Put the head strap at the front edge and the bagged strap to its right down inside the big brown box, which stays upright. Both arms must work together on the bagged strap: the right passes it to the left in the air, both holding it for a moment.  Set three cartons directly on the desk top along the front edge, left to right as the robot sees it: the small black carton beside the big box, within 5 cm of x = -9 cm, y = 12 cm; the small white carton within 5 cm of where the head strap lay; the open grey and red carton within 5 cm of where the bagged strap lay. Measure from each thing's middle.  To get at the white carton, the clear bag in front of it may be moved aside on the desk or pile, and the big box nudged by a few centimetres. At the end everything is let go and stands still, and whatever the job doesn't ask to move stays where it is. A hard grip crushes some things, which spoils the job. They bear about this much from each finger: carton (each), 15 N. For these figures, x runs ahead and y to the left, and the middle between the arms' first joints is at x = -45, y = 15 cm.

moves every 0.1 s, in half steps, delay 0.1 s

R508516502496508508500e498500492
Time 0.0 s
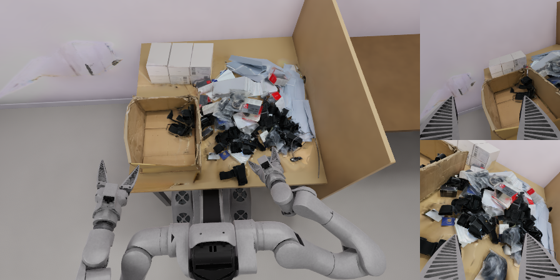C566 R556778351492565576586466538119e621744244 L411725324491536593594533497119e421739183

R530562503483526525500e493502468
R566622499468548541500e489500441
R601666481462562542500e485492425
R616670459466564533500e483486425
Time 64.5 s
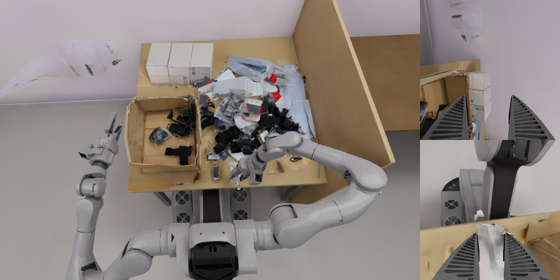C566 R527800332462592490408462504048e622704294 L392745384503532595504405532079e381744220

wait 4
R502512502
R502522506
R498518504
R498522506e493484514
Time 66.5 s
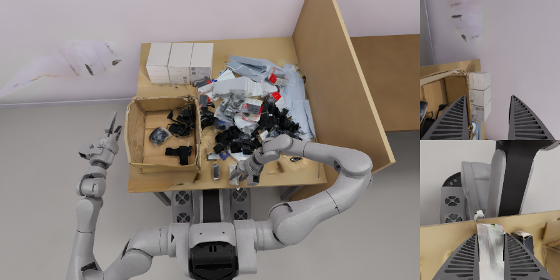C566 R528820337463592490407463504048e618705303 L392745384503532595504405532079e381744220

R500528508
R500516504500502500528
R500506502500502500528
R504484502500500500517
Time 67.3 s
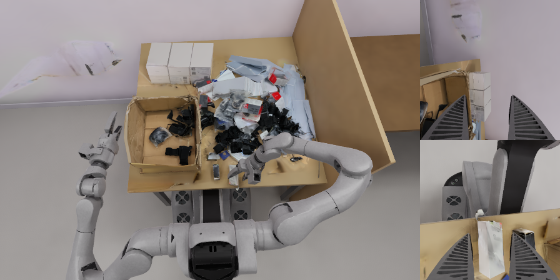C566 R530814339463592490407463505075e618702303 L392745384503532595504405532079e381744220

R491402568502512500514e489450512
R480406581502514500520
R476412585502516500514
R479424575502514498516
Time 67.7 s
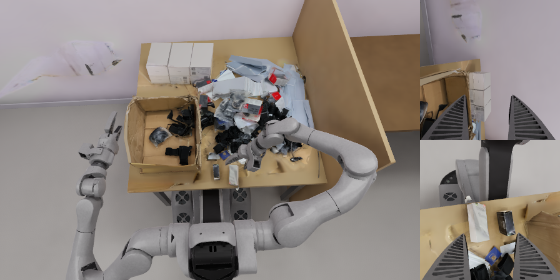C566 R527796352461592494408462514098e615695305 L392745384503532595504405532079e381744220

R481434567502512498510
R486452551502508500509
R490466538502506500505
R495482518
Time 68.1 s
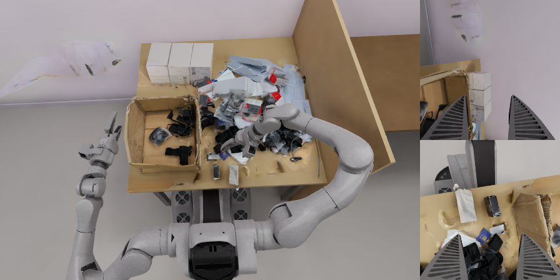C566 R524786362462592497409463519110e611689309 L392745384503532595504405532079e381744220

R498490506
R500494502
R498494502
R498494502
R498494502
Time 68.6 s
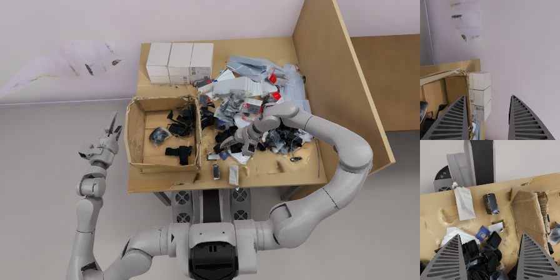C566 R523785363462592497409463520111e611688310 L392745384503532595504405532079e381744220

hold
hold
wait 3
R508506510502502496500e496496504
R526520539509506486500e487486511
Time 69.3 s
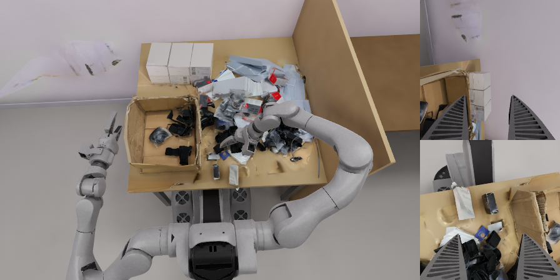C566 R523785364462593498409463520111e610687311 L392745384503532595504405532079e381744220

R550534580519512473500e475474521
R573536615530514461500e463462530
R584522638536516456500e452456534
R585500650542514456500e444454534
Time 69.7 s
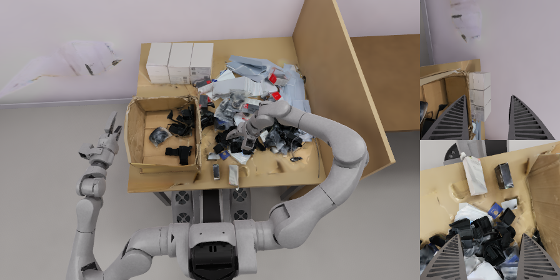C566 R536791384485597517405481524111e604681315 L392745384503532595504405532079e381744220

R577476650544512458500e445456530
R562456635544510464500e447462526
R541454608535506474500e457470518
R521466565523502485500e471480511
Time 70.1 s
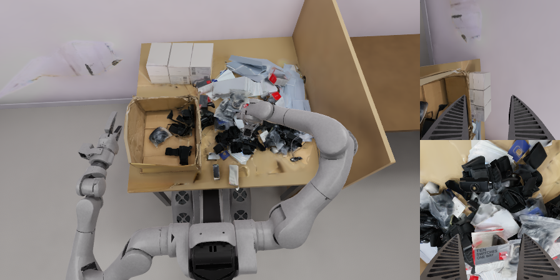C566 R548784409511589544404497528111e595674319 L392745384503532595504405532079e381744220

R509484528510500492500e488492503
R504494510
hold
hold
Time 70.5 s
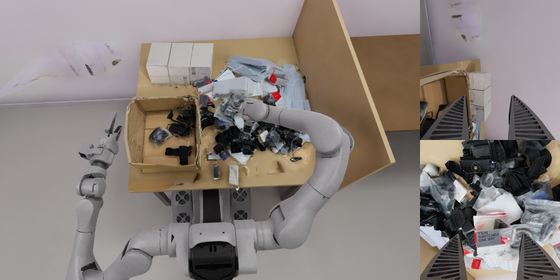C566 R549782412514587548404499529111e593673321 L392745384503532595504405532079e381744220

hold
R500510508
R501520514
R501526514
R501526514
R503528514
